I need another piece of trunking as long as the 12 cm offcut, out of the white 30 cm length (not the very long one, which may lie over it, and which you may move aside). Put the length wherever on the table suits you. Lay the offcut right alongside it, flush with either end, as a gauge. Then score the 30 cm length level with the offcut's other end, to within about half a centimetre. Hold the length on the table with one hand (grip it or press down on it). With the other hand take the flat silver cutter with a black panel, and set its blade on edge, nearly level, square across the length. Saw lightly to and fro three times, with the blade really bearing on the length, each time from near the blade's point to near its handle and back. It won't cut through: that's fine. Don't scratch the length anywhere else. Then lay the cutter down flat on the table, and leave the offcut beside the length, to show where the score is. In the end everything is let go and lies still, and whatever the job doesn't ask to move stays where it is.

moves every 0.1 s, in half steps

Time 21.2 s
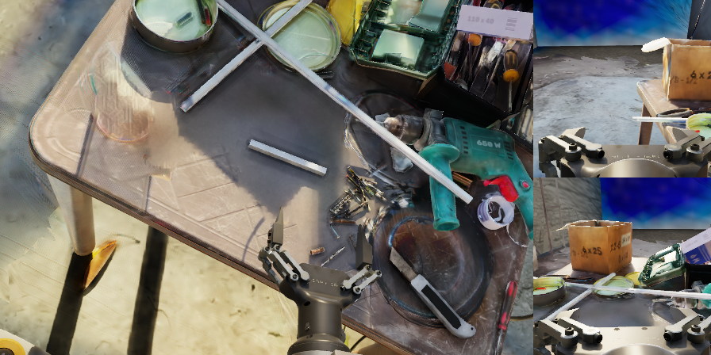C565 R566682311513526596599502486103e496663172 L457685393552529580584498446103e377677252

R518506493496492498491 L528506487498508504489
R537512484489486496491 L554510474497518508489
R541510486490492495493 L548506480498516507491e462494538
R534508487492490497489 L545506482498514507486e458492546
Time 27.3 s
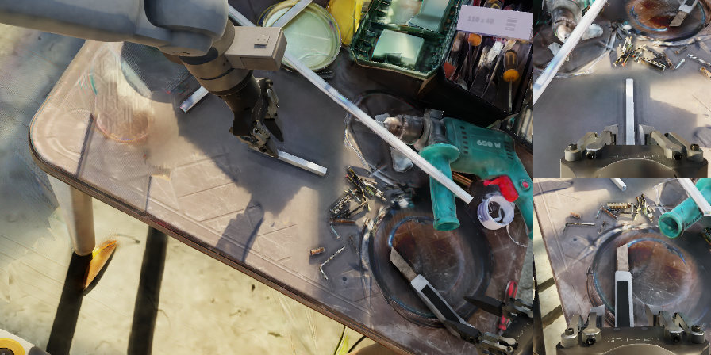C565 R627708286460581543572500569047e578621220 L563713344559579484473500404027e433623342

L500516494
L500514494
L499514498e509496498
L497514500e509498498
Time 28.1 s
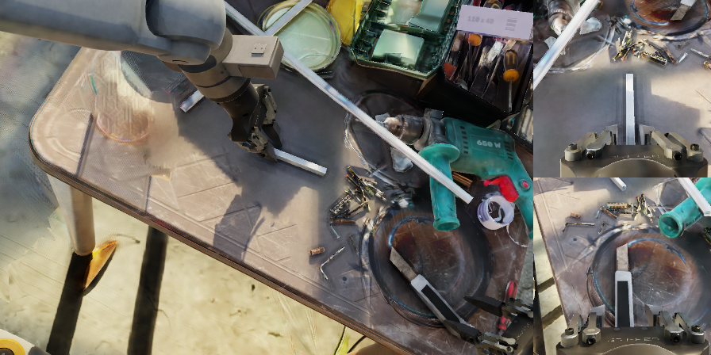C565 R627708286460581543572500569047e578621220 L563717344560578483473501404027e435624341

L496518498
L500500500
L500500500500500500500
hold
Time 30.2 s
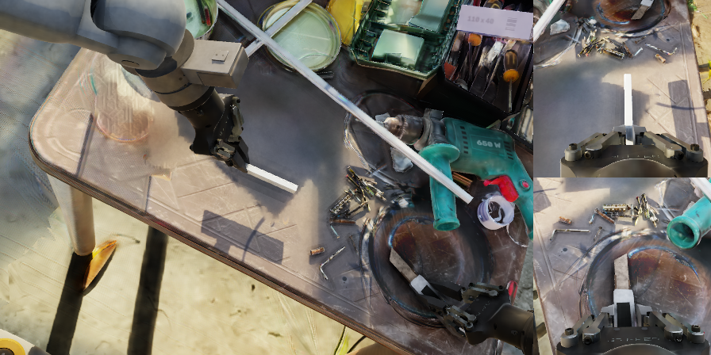C565 R619717294461581543574500567025e578622217 L548710332558579479466500406009e418620348

R498500501500500500475 L449500449500508500492e462478514
R498500501500500500475 L447498448500508500492
R500500500500500500475 L450498454499506498492
R498490501500512500490e505474472 L450508451499508498492
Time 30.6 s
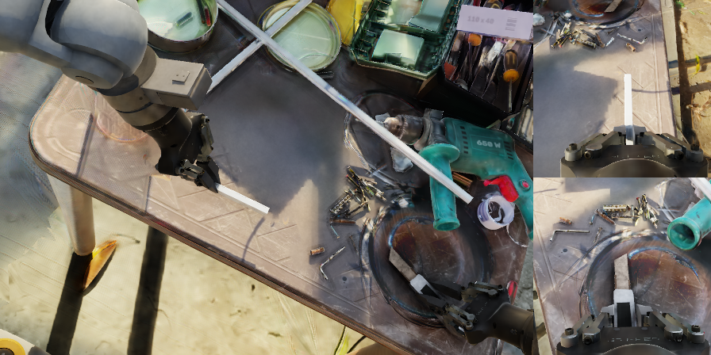C565 R619716295462581545575500566025e578622216 L538710323557579477462500407009e411617351

R494480502500522500490e506460442 L447522451500508500492e471490506
R491488492497510500490 L467516468e490484506
R477498501498514501490 L487518485
R477500510501526502490 L499526498
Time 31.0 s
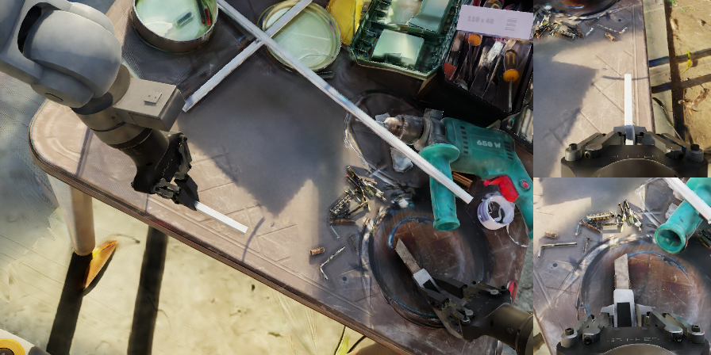C565 R619714295469581550585499553025e578615207 L532714318556579475460500409009e408616351

R473500499498530501490 L495530497
R470502505498530501490 L498518501
R467500507501528502490 L503504503e510486502
R468502506501530502490 Le511482504
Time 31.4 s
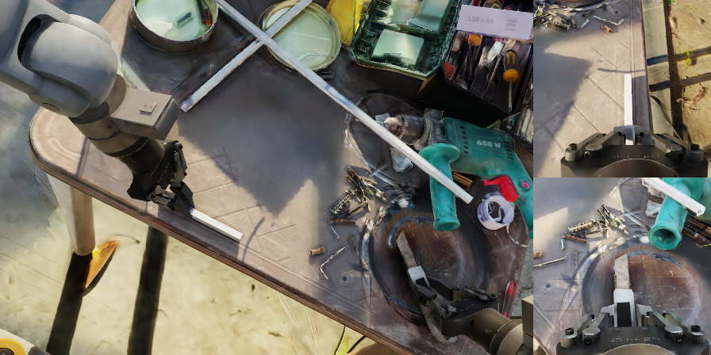C565 R616714297482581556595499531025e577607197 L531717317556579475460500408009e409617351

R469502503498530501490 L502500506500500500514
R466504503498528501490 L503500503500500500509
R471510504498524501490 L501498502500500500507
R474518501498520501490
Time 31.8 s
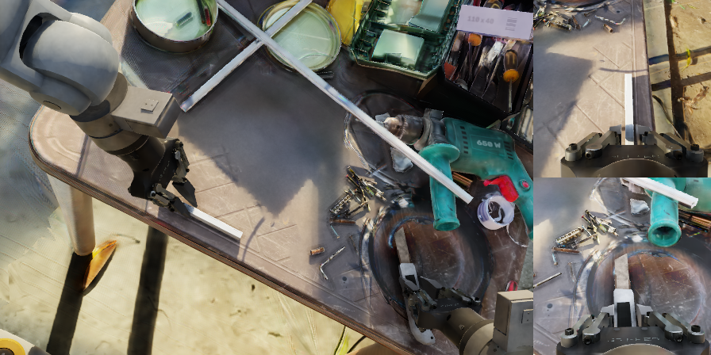C565 R612714298493581558599499512025e576601192 L531717318556579475460500408017e409616351

R483516502500512503490 L501470507500496500500
R489512496 L503442513500492500500e491460511
R499506498500500500515 L510444536500480500500e489464509
R500504497500500500515 L509468553500468503500
